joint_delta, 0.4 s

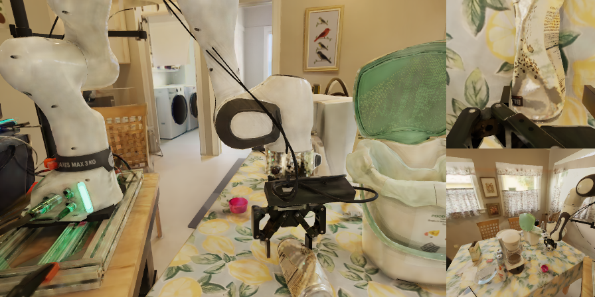R joints -28 28 0 -137 -23 167 -90, 434 -216 37, -1 -8 -100, -100 7 1, 79. Camera 260 -633 383, 12 96 -27, 99 -14 -4

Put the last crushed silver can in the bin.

R503523497519499509503501
